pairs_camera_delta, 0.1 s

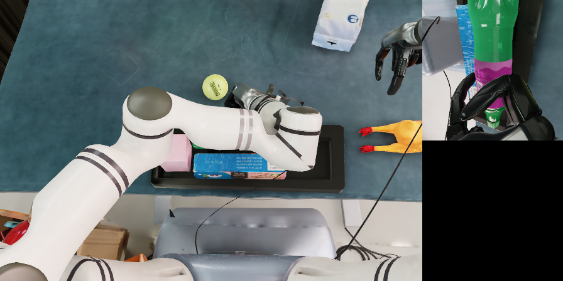R 365 -120 759, -37 77 52, 9 -53 84, 69, tips -20 82 131, -31 140 143, -31 76 88, -43 83 71, -60 84 59. L 71 -19 822, 7 72 69, 8 -70 71, 58, tips 27 86 125, 48 135 141, 41 79 87, 54 83 72, 65 80 56. Camera 835, -9 -43 -90

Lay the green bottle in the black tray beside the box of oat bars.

R: position x=+0 y=+0 z=+0 grip=+7 thumb thumb_x=+0 thumb_y=+1 thumb_z=+0 index index_x=+0 index_y=+0 index_z=+0 | L: position x=+1 y=+6 z=+16 rotation rx=+0.0 ry=+0.0 rz=-0.1 grip=-46 thumb thumb_x=+0 thumb_y=+0 thumb_z=+0 index index_x=+0 index_y=+0 index_z=+0
